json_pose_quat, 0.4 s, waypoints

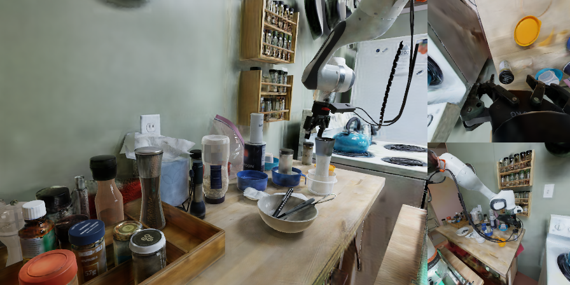R 503 -349 131, 20 -5 -98, 23 97 0, 84. Camera 94 733 317, 68 -71 -19, -72 -69 1
{"arm": {"position": [0.503, -0.349, 0.131], "rotation": [0.100, 0.115, 0.988, -0.011], "gripper": 0.084}}

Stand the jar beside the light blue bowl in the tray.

{"arm": {"position": [0.525, -0.360, 0.085], "rotation": [0.103, 0.101, 0.989, -0.012]}}
